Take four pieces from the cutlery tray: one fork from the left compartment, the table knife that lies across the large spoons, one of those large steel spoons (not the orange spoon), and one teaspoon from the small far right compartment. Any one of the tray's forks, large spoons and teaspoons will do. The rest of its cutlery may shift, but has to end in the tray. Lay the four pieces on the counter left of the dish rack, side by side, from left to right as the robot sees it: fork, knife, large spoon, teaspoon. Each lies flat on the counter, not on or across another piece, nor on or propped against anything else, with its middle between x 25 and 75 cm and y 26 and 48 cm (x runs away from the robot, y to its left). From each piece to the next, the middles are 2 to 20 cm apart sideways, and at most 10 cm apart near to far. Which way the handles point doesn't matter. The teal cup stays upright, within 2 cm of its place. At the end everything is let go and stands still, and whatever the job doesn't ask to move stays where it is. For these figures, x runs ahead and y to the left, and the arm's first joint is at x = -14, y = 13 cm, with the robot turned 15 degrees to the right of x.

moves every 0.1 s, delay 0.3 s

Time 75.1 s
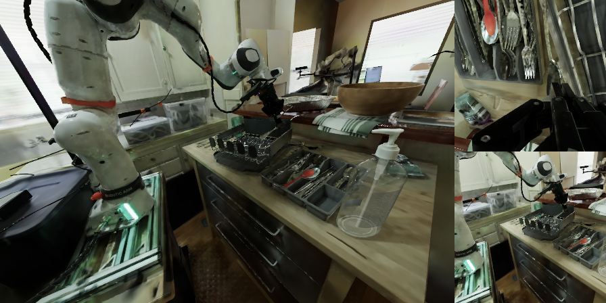C527 R552554417534591478461535585003e432454375

R434495556495504501497
R436494556495504501497
R439493558496505500497
R441495561496505501497
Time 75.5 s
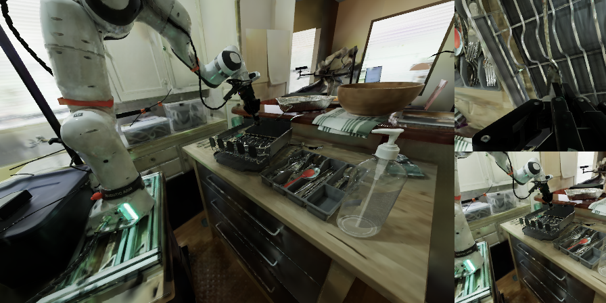C527 R531554438530592474460536584003e427453380

R442498564496505502497
R442501566496506502497
R444514566497506503497
R446525565497506502497
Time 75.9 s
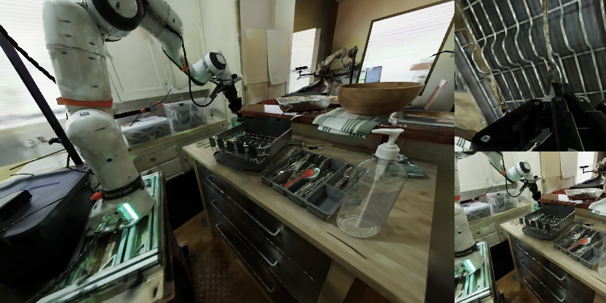C527 R511552458529591471460539583003e424454385

R459549550498505502497
R471569536498505501497
R488578517498505500497
R500578507499504499497
